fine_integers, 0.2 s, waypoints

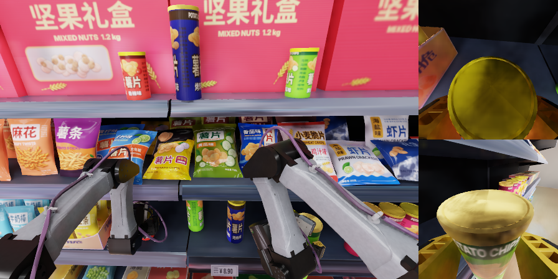R 317 -275 -141, 64 -74 -18, -76 -65 1, 69. L 473 305 -261, 85 15 -51, 18 -98 0, 63. Camera -132 -6 385, 91 5 -40, 4 -100 -2
31661,-27472,-14102,18863,-8568,15683,6879,47299,30490,-26069,-26460,-2302,-15014,6284

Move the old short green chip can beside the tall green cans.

31630,-27474,-14129,18898,-8603,15622,5848,47361,30441,-24645,-26457,-2314,-14992,5500
